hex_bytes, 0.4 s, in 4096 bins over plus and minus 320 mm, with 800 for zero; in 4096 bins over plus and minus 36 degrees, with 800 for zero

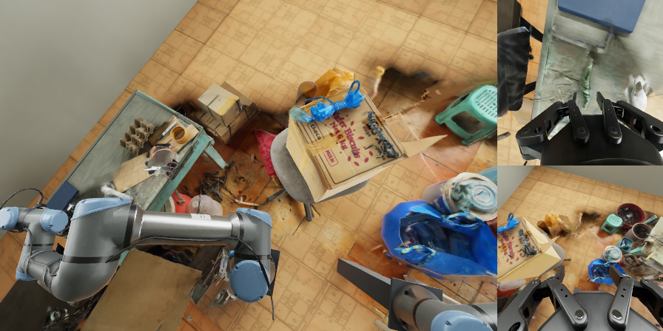R 621 520 77, 12 88 45, 97 -2 -23, 87. L -871 986 18, 0 100 0, 26 0 96, 44. Camera 1047, -10 96 25, 99 11 0

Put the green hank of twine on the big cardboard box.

80080080080080080000880B80B8737FF7F97E87F7
